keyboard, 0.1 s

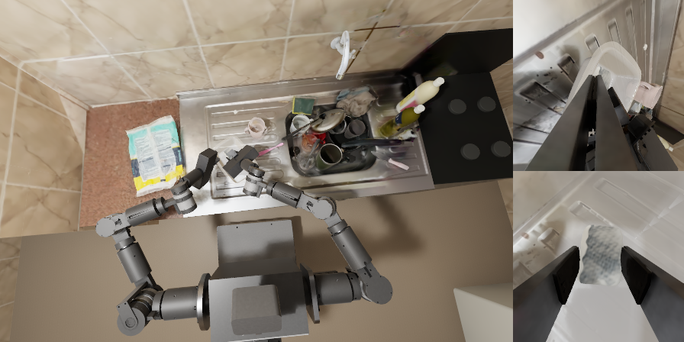R -119 1056 289, -41 81 42, 71 0 70, 42. L -188 1004 258, 27 79 54, 35 -61 71, 0. Camera 1090, 0 98 20, 100 0 0

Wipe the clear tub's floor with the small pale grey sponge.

R> f2 x10 L> f2
